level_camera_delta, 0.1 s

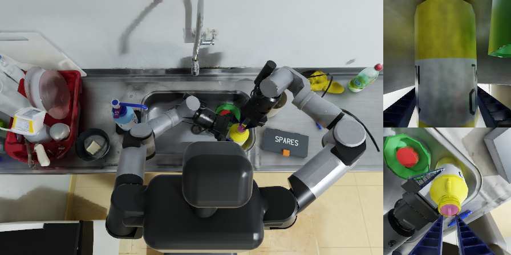R 217 993 356, -20 97 -17, 65 1 -76, 22. L 216 1105 349, 84 45 -30, 34 0 94, 88. Camera 1218, 0 94 33, 100 0 0

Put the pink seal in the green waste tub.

R500504499500500500499 L500500500500500500460
